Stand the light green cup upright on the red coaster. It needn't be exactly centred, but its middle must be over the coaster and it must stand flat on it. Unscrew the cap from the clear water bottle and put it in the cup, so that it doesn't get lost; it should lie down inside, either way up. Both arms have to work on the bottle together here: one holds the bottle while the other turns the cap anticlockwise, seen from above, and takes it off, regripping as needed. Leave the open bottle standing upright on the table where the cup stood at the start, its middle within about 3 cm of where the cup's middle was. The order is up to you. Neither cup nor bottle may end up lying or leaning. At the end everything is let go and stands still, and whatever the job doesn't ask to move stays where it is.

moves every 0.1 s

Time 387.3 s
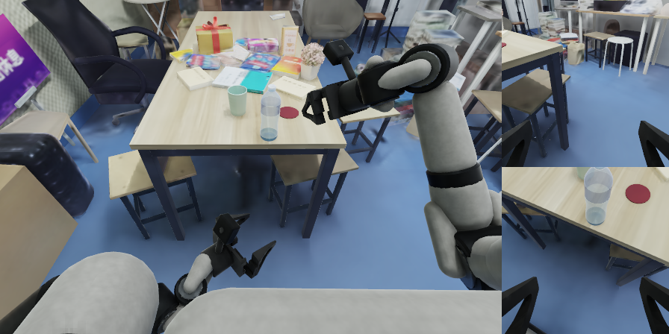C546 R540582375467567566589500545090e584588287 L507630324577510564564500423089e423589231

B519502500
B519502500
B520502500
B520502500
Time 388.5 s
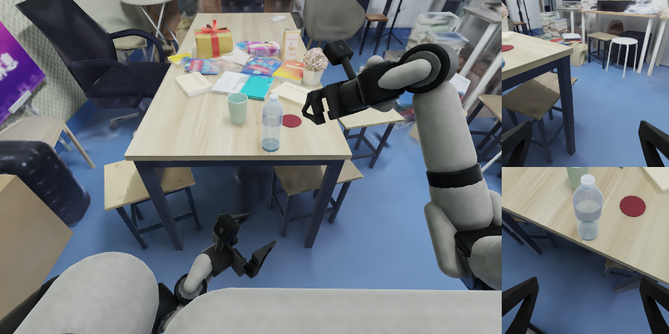C546 R540582375467567566589500545090e584588287 L507630324577510564564500423089e423589231

B520502500
B519502500
B519502500
B519502500
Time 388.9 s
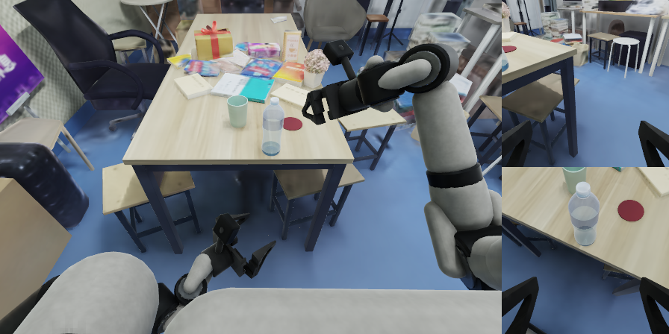C546 R540582375467567566589500545090e584588287 L507630324577510564564500423089e423589231

B519502500
B519502500
B520502500
B520502500
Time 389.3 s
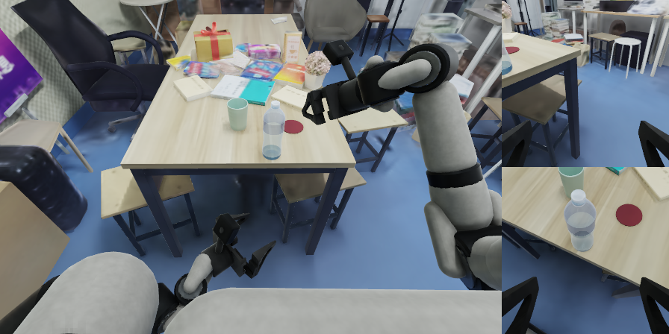C546 R540582375467567566589500545090e584588287 L507630324577510564564500423089e423589231

B520502500
B520502500
B519502500
B519502500
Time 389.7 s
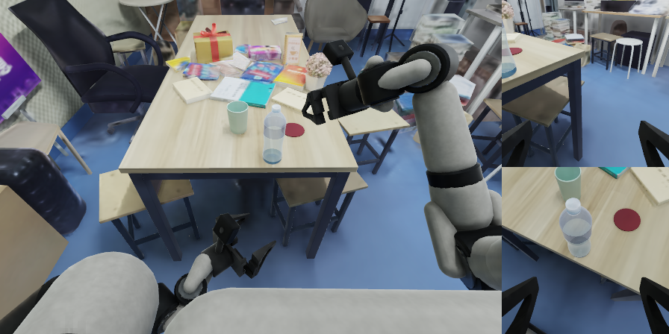C546 R540582375467567566589500545090e584588287 L507630324577510564564500423089e423589231

B519502500
B519502500
B520502500
B520502500
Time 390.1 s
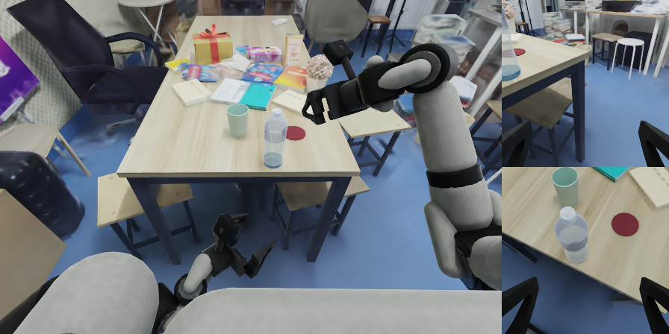C546 R540582375467567566589500545090e584588287 L507630324577510564564500423089e423589231

B520502500
B519502500
B519502500
B519502500
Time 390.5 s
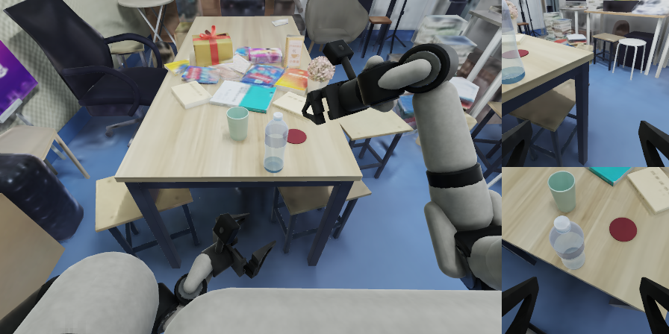C546 R540582375467567566589500545090e584588287 L507630324577510564564500423089e423589231

B519502500
B520502500
B520502500
B520502500
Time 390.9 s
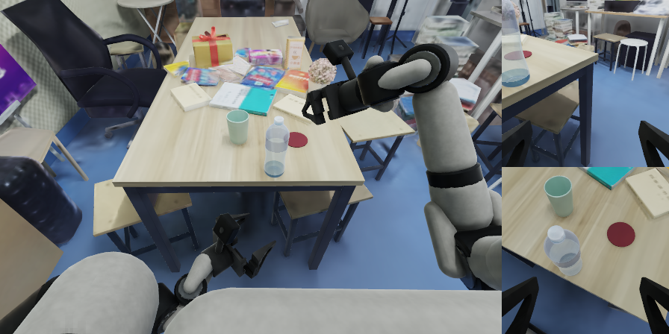C546 R540582375467567566589500545090e584588287 L507630324577510564564500423089e423589231

B520502500
B519502500
B519502500
B519502500
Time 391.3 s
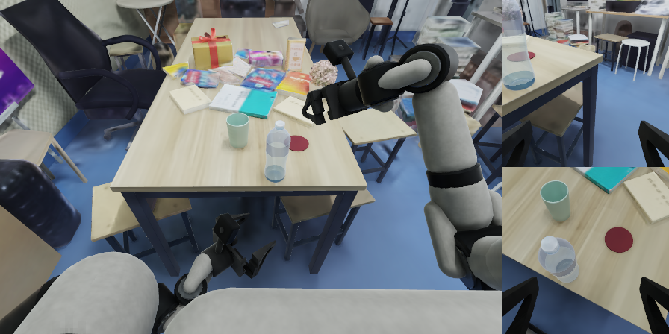C546 R540582375467567566589500545090e584588287 L507630324577510564564500423089e423589231

B519502500
B520502500
B520502500
B520502500
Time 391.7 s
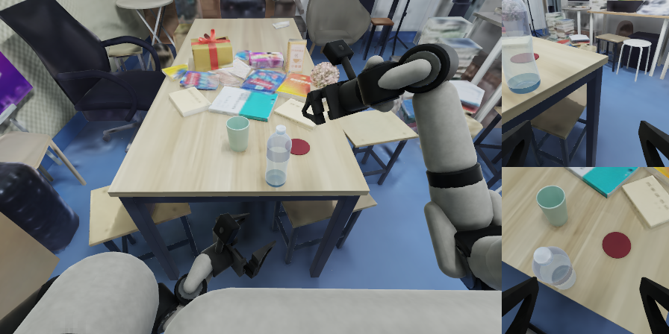C546 R540582375467567566589500545090e584588287 L507630324577510564564500423089e423589231

B519502500
B519502500
B519502500
B519502500
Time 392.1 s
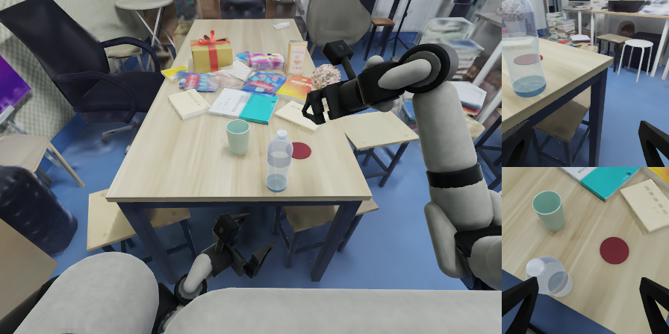C546 R540582375467567566589500545090e584588287 L507630324577510564564500423089e423589231

B520502500
B520502500
B520502500
B519502500
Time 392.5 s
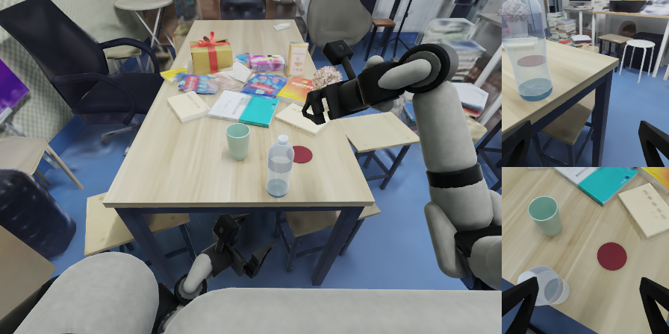C546 R540582375467567566589500545090e584588287 L507630324577510564564500423089e423589231

B519502500
B519502500
B519502500
B520502500
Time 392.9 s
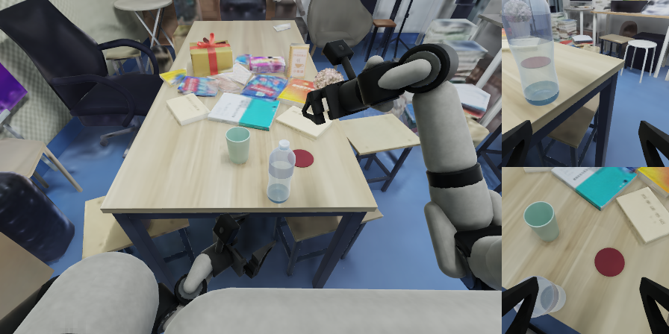C546 R540582375467567566589500545090e584588287 L507630324577510564564500423089e423589231

B520502500
B520502500
B520502500
B519502500
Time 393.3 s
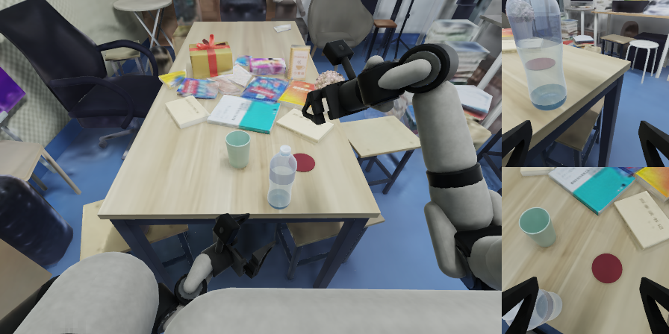C546 R540582375467567566589500545090e584588287 L507630324577510564564500423089e423589231

B519502500
B519502500
B519502500
B520502500
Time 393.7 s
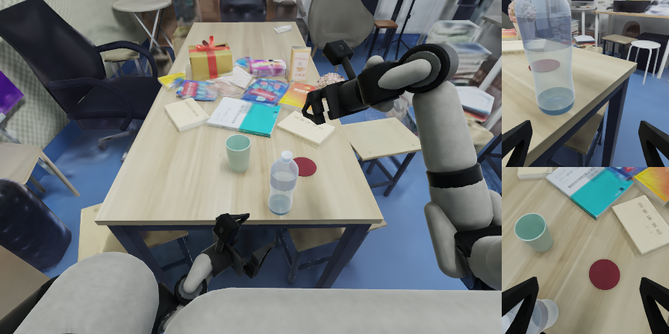C546 R540582375467567566589500545090e584588287 L507630324577510564564500423089e423589231

B520502500
B520502500
B514502500
B509501500
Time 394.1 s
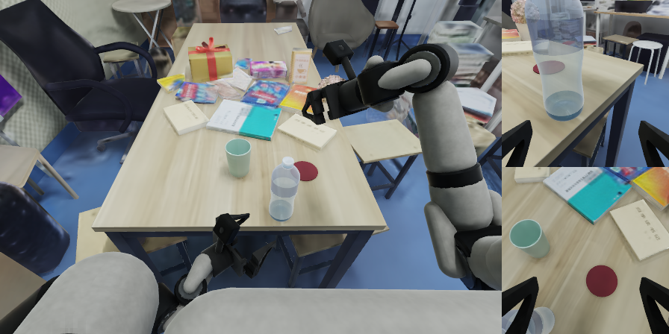C546 R540582375467567566589500545090e584588287 L507630324577510564564500423089e423589231

hold
hold
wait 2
R486503501499500499500 L503500511
R472508502497499498500 L506501522
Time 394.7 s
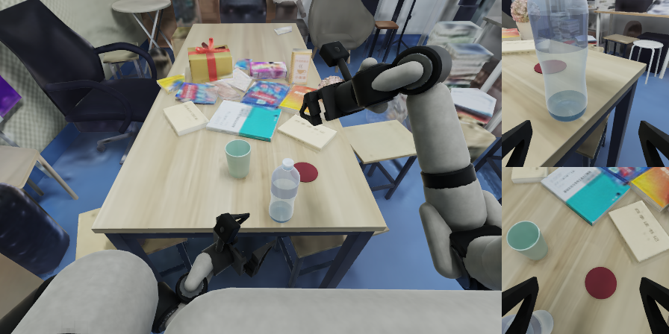C546 R537585375468568566589498545090e582589287 L507632327577510563564500423089e425591232

R474507500496498500500 L506496519
R479504501497499500500 L507495519
R475509503497500498500 L509501520
R465514502495499498500 L510502525500499500500
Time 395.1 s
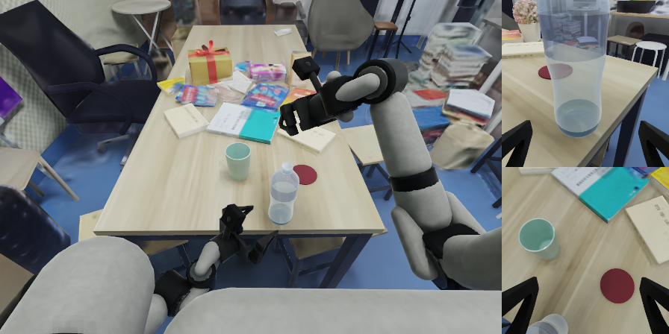C546 R526593376468572562588499547090e574591289 L510636335576509564564500423089e431598236

R478504501497499500500 L506497516
R483507502497499499500 L510497513
R477516502496499497500 L516501513
R469520501495498497500 L519502516
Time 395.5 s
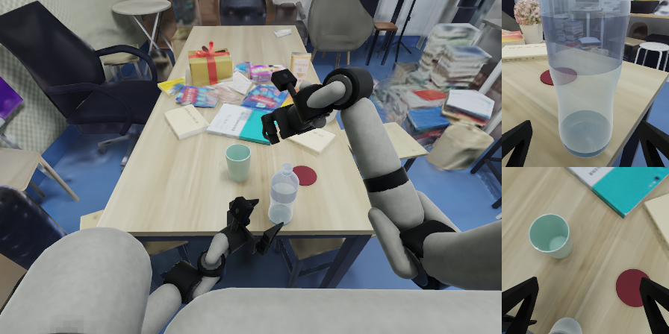C546 R517600376469577556587500548090e567591290 L514636341576509565565500424089e436601239

R479509502 L513498512
R483511504498499499500 L511500510
R480518504497499498500 L514501509
R475523502495498497500e477498502 L515502510
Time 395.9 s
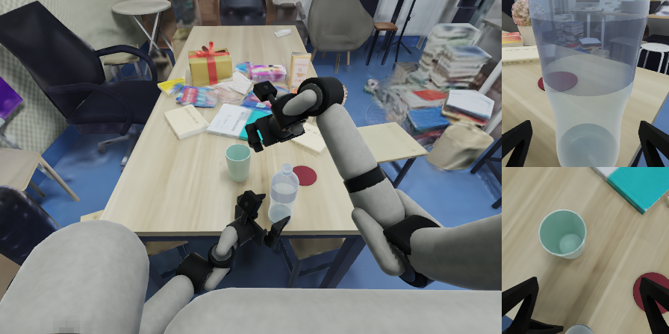C546 R509608377471580552587499550090e561591292 L519637346576508565565500424089e441604243

R482513502497499498500e479500500 L512499508
R483509500498499500500 L508500506
R484514498497499500500 L507501504
R487516499497499499500 L507501503
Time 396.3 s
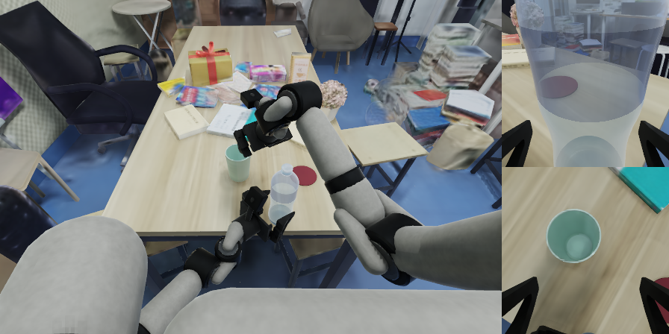C546 R502613377472582549586500551090e555590293 L521637348576508565565500424089e443605245

R490510501498499499500 L506501502
R492506501 L505501502
R494503502499500500500e489499499 L504501501
R493502502e488499499 L505501501
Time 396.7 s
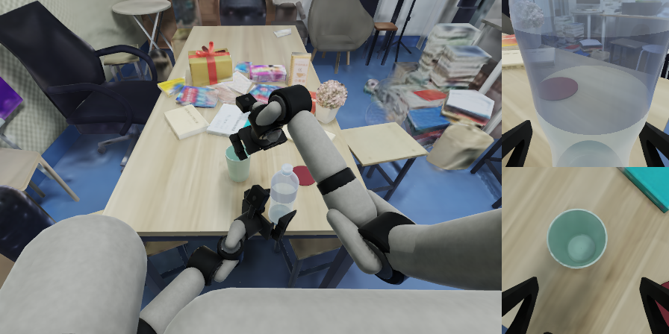C546 R500616378473583549586498551090e553590293 L523637349576508565565501424089e445606246

R491504499498499500500 L505501500
R493508497 L504501500
R493506498 L504501501
R494501500 L503501501
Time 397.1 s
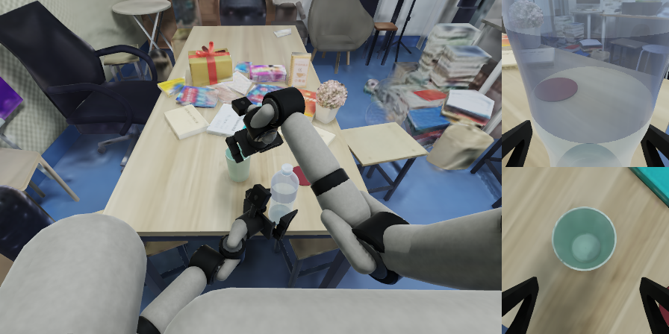C546 R498619378473584546586499551090e551590293 L523637350576508565565500424089e445606246

R497500500 L503500499
L502501499
L502501499499501500492
L502501499499501500492
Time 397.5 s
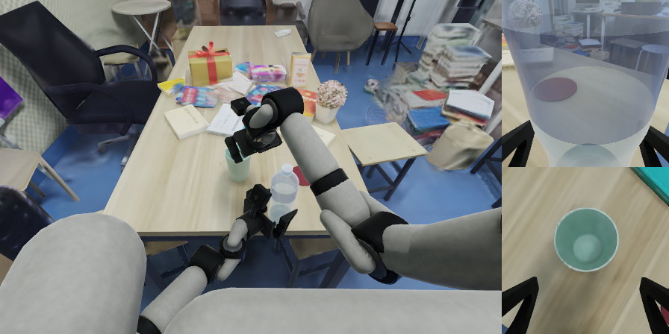C546 R497619378473584546586499552090e550590293 L524637350576508565565500424086e445606246

L502500499500501500485
L502499499500500500485
L501499499500500500485
L500499500500500500485
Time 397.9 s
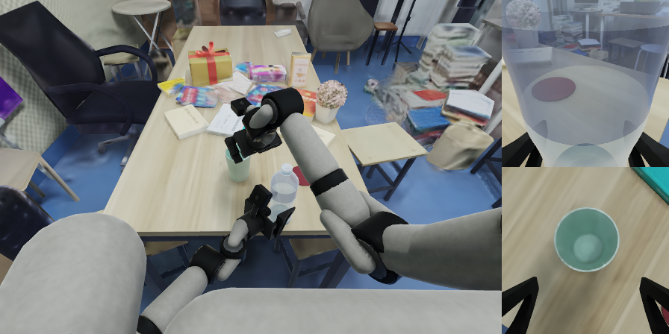C546 R497619378473584546586500552090e550590293 L524637350576508564564500424062e446606247

L500499500500500500485
L500499500500500500485
L500499500500500500485
L500498500500500500492
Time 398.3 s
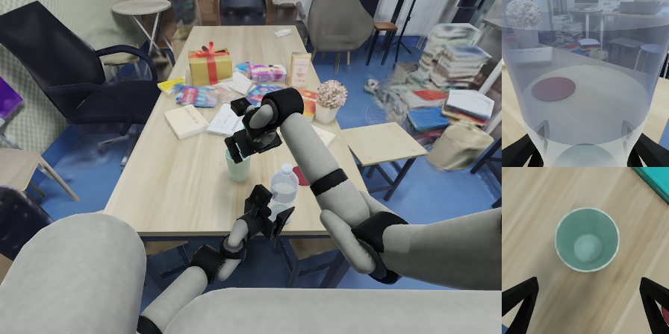C546 R497619378472584546586500552090e550590293 L524637350576508564564500424060e445606247

L500498500500500500492
L500499500500500500492
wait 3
R498505503 L492490500504501506490
R496511506 L484480500509503512490
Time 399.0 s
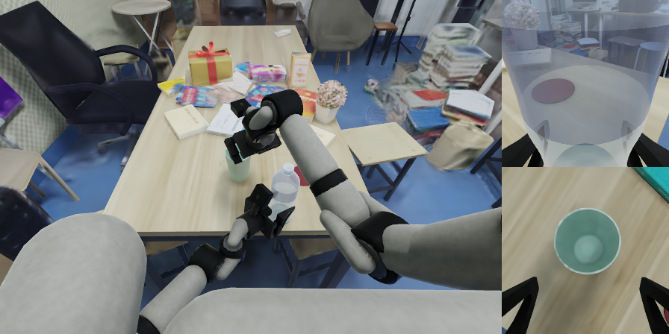C546 R497621378472584546586500552090e550590293 L524635349577509563563505422060e444605247

R495514507 L482483501512504516490
R493510508 L484494502511503517490
R492509510500499500500 L486497502511503516490
R492511510 L486496502512503515490
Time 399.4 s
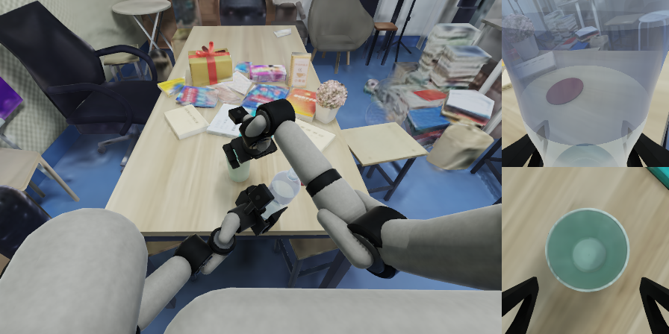C546 R495628381472585545586501552090e549588294 L519633348578518560554531422060e436600248

R493510510 L485494503513503515490
R493509510 L484493503513504515490
R494508509 L484492502513504515490
R494507509e489494503 L484492503513504515490
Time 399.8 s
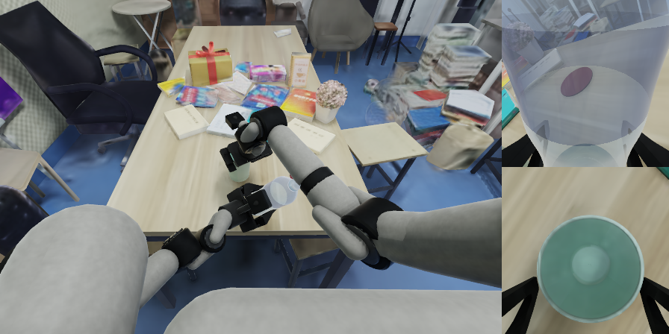C546 R492634384473585545585500553090e547585296 L513633349576525560540554426060e431596250

R495506509e489494503 L486492502512504514490
R495506507 L485492502512504514490
R496507505 L486492502512504514490
R499503507 L488493502510503512490
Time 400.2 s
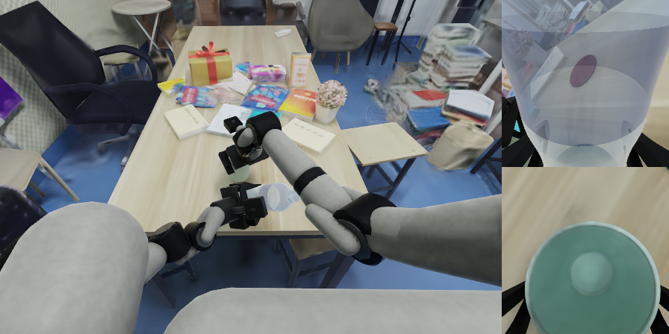C546 R491639386472585544585500553090e544584297 L509632349574531560525570433060e427592251

R498499507 L491493501509503509490
R498496504 L491494502508502508490
R499495503 L490495502508502508490
R500495503 L491493502508503509490
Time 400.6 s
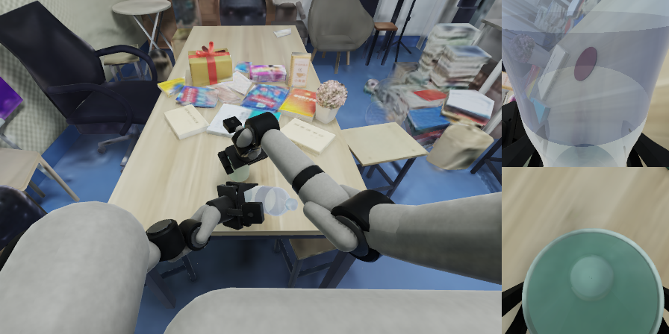C546 R490639387472585545585500553090e543583298 L505632349572534560512580441060e424589251

R501495503 L492494502506502507490
R501496503500500500492 L496494502504501503490
R501496502500500500492 L498495502
R501496502500500500485 L498496501
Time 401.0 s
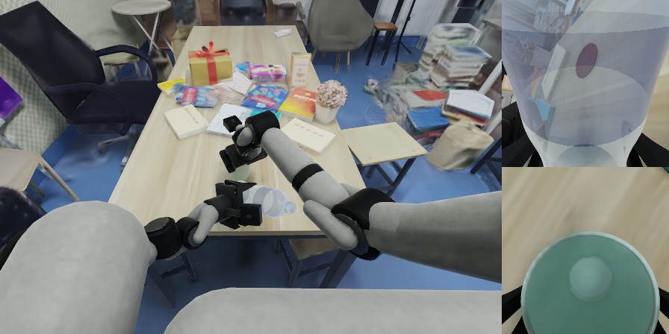C546 R490639388472585544585500553078e543582298 L504631349571535561508582443060e423587251

R500497501500500500485 L498496501
R500498501500500500485 L498496501
R500498500500500500485 L500496501
R500498500500500500492 L500497500
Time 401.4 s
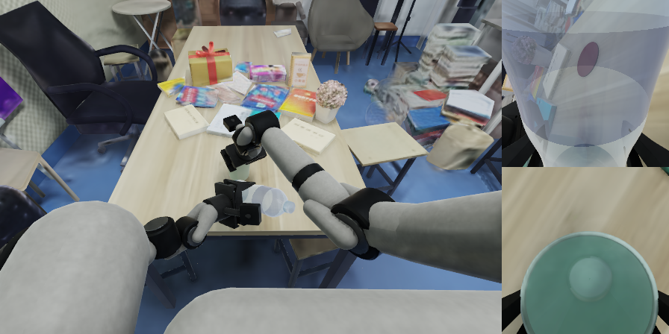C546 R490639388472585545585500553074e543582298 L504631349571535561508583444060e423587251

R500498500500500500492 L500498500
R500499500500500500492
hold
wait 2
R505484500
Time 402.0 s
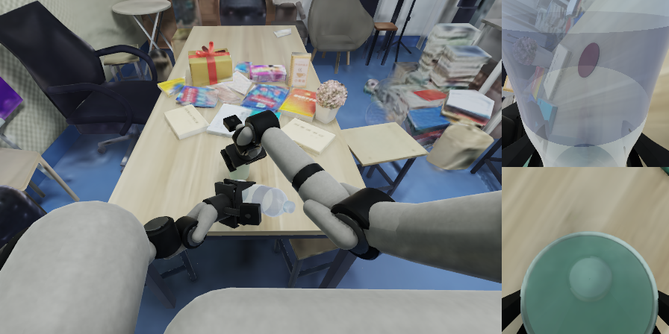C546 R491638388473585544585500552074e544582298 L504630349572534561508583444060e423587251

R511469500
R522470502501502500490
R532484500500505500490
R537495498499506499490
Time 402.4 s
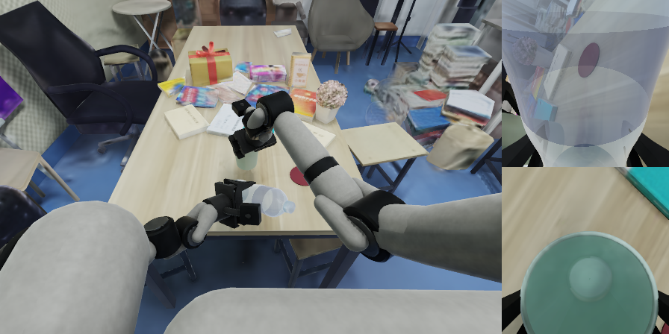C546 R499626389474584547587500550074e548584298 L504630349572534561508583444060e423587251

R540504497499507499490
R538507496499507499490
R540508497499507499490
R527507497499504500490
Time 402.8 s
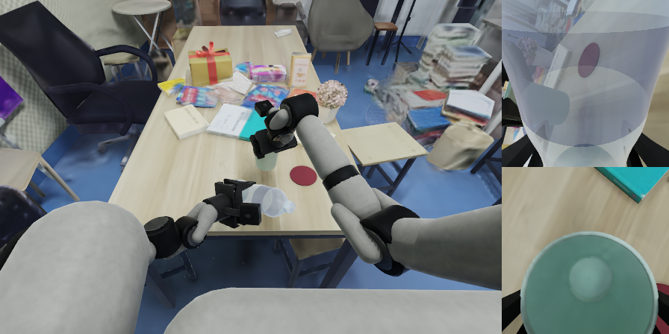C546 R513628389478585549591499542074e555588294 L504630349572534561508583444060e423587251

R526506497499504500490
R530506496499506500490
R536505497500507500490
R527507496499505499490
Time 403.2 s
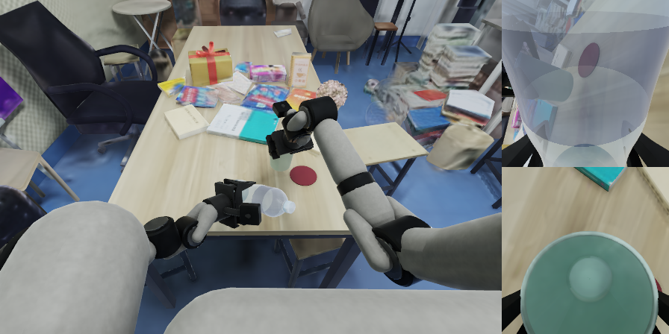C546 R525628389482584550594499535074e559591292 L504630349572534561508583444060e423587251

R521507496499503499490
R519504497499503500490
R520502498499504500490
R517504497499503500490
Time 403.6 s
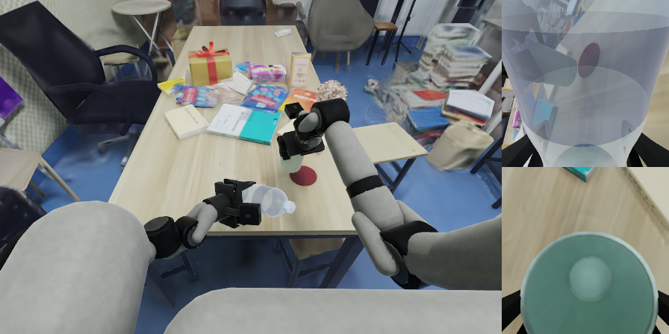C546 R532629388485585551595499531074e562592291 L504630349572534561508583444060e423587251

R511504497
R510503497500502500490
R509503497
R507503498
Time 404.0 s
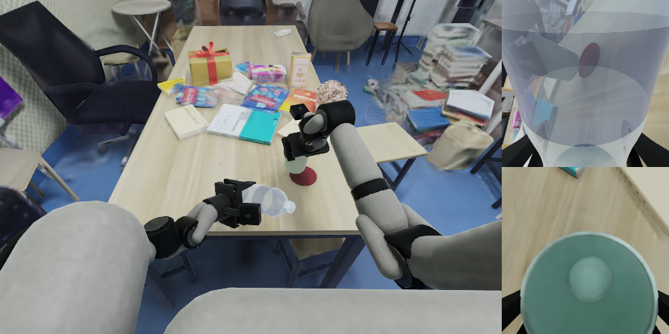C546 R535630388486585551596499529074e563593290 L504630349572534561508583444060e423587251

R509503498499502500490
R509502498
R504502497
R501502497
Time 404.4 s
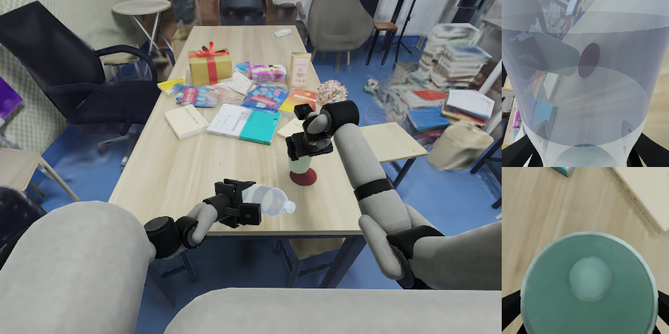C546 R538630388487585552596499527074e564593289 L504630349572534561508583444060e423587251

R501502497
R501502497
R500502497
R500502497
R501502498
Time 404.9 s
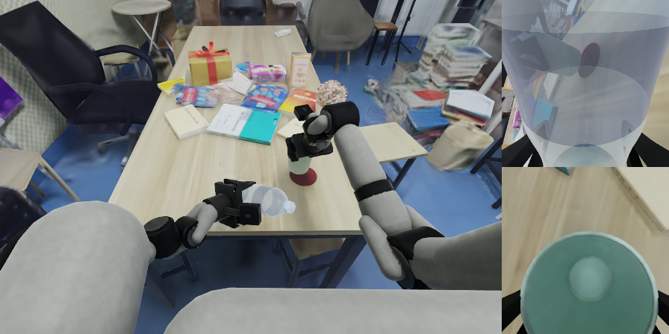C546 R538630388486585551596499527074e564593289 L504630349572534561508583444060e423587251

hold
hold
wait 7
R506503500
R510506500
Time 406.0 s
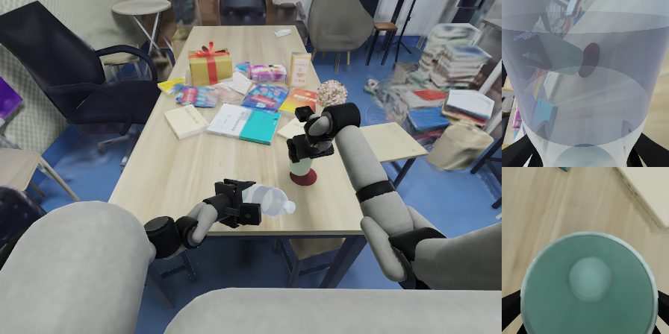C546 R539632387487585551596499527074e565594289 L504630349572534561508583444060e423587251

R512508500
R508506500
R504506500
R502507500
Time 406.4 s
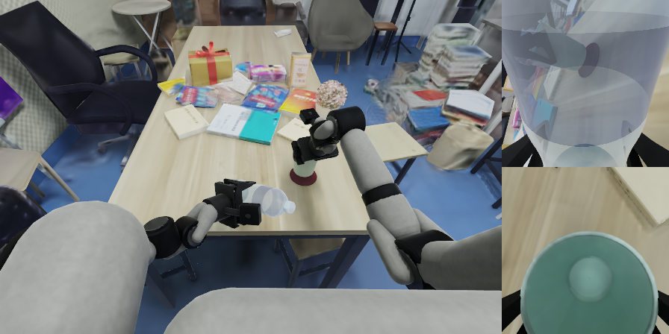C546 R542633388487585552596499527074e567594288 L504630349572534561508583444060e423587251

R502509500
R502508499
R501507500
R500507500
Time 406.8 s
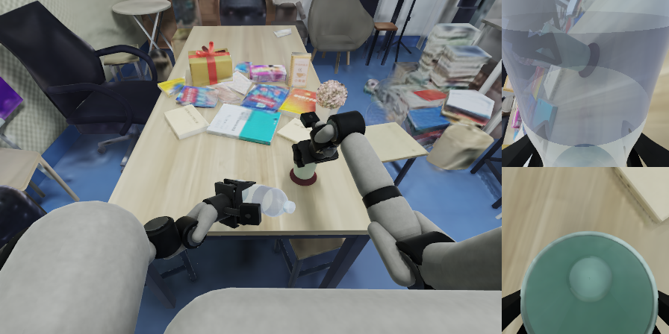C546 R543636388486585551596499527074e567594287 L504630349572534561508583444060e423587251

R500505499
R500503499
R500501500500500501518
R500500500500500501518
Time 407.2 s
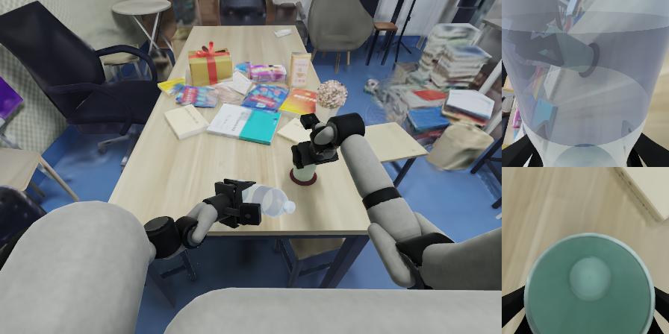C546 R543637388486585551596500527077e567595287 L504630349572534561508583444060e423587251

R501501500500500500513
hold
hold
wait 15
R502486493 L500497507
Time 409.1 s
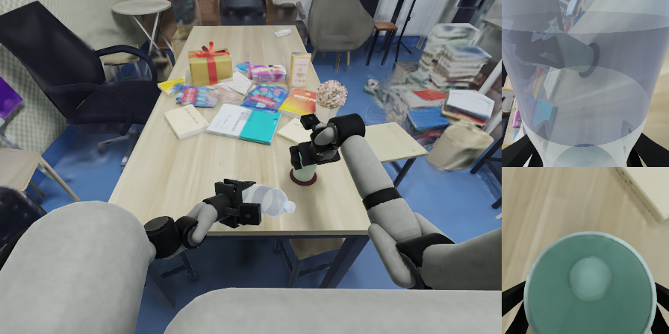C546 R543637388485585551596500527090e567595287 L504630349572534561508583444060e423587251

R504475486 L500495514
R505466483 L500493517
R508466483 L501492516
R508473484 L501494513
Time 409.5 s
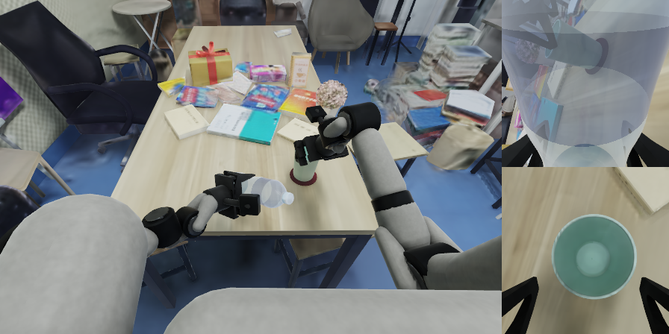C546 R544626380485585551596501528090e570597284 L503629355571534561507583445060e424588255

R507474483503497501493 L501494516
R507472479506494503493 L501493520
R507480484505495503500 L501493516
R507483482505494503491 L502492516
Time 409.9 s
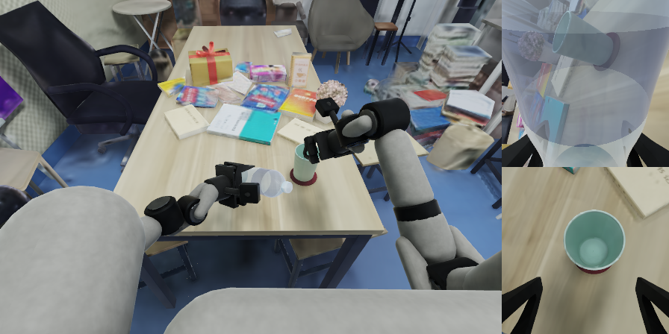C546 R546616373478580555594502535080e577598278 L503627362571534561507583445060e427589259

R504478477508491505492 L502493519
R505480483507493503500 L501494516
R505482483506493503490e530494481 L502491517
R503477478508490505492e535492475 L502492520
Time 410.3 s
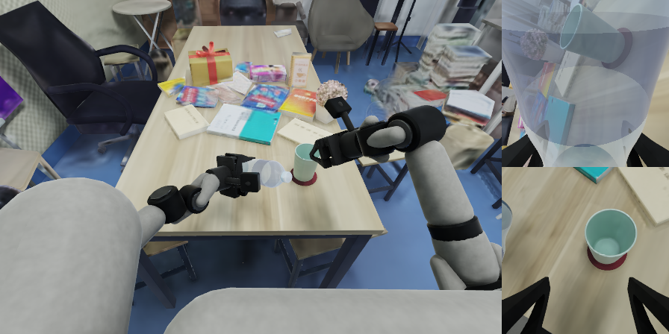C546 R546608366464572559588505547066e588598270 L503626369571535561507583445060e430590263

R508479483508494502495 L501493517
R502485482507493503489 L502490518
R495481478509489506492 L501491522
R488479475511488505493e568444474 L500490526
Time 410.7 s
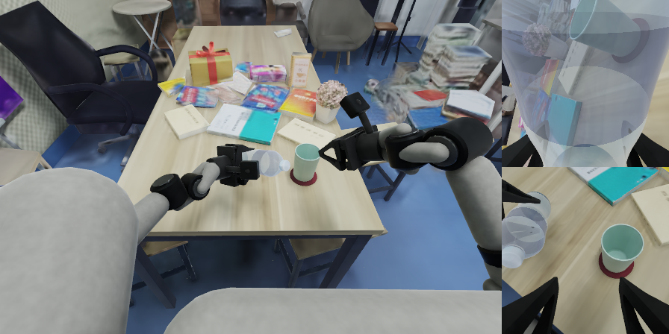C546 R545600358451560563581505558053e601592260 L503624377571535561507583445060e433590269

R486487479509491502500 L502488525
R489494482505493500500e557404499 L503490517
R491495489504495499500e530433505 L503494507
R490495495505497499500 L502497501
